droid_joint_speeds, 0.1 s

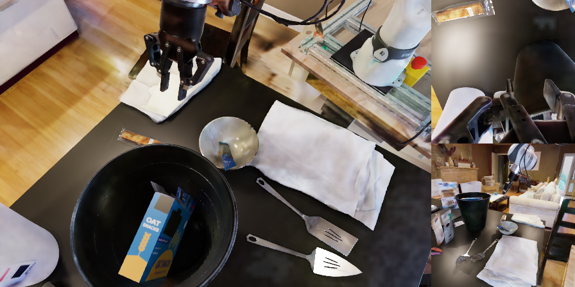R joints -2 11 -19 -113 32 139 -58, 647 -190 298, 41 15 -90, -29 96 3, 40. Camera 816 124 737, -30 -34 -89, -74 67 0

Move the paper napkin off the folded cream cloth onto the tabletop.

[-0.05, 0.06, -0.10, -0.01, -0.22, -0.13, 0.10, 0.54]
